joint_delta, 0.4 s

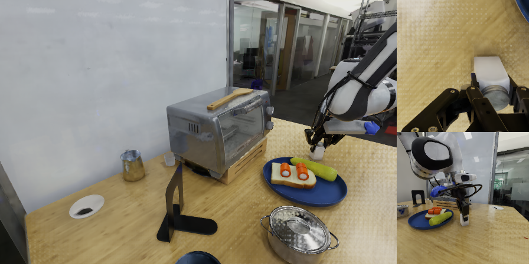R joints -9 14 -19 -142 2 168 20, 459 -261 40, 14 -16 -98, 76 65 0, 35. Camera 307 530 422, 66 -63 -41, -70 -71 -3

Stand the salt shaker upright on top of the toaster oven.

R505493496497494496505465
